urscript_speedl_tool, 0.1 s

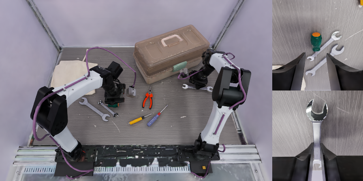R 360 822 493, -25 97 -3, 13 6 99, 15. L -135 776 385, 24 97 0, -2 1 -100, 49. Camera 864, -1 87 49, 100 1 0

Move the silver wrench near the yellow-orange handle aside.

speedl(in_tool([-0.171, -0.025, -0.060, -0.38, 0.06, 1.31]), a=5) # right
rq_move(255) # right
speedl(in_tool([0.000, 0.000, 0.000, 0.00, 0.00, 0.00]), a=5) # left
rq_move(121) # left
